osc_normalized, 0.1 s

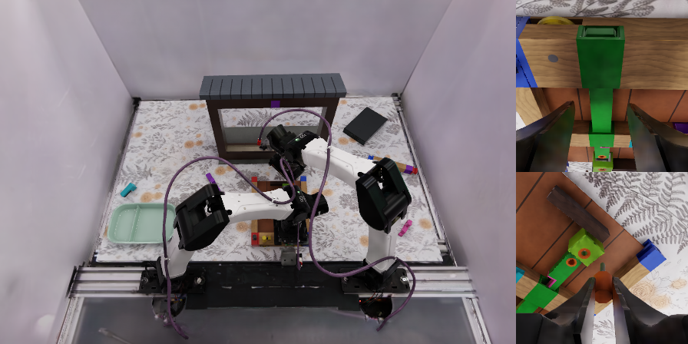R 317 -65 78, 28 13 -95, 68 -72 10, 15. L 167 -56 32, -3 -2 -100, -1 100 -2, 47. Camera -179 23 949, 51 2 -86, 0 -100 -2

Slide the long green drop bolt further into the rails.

[0.000, 0.000, 0.000, 0.000, 0.000, 0.000, 1.00, 0.004, 0.000, -0.001, 0.000, 0.000, 0.000, -0.07]
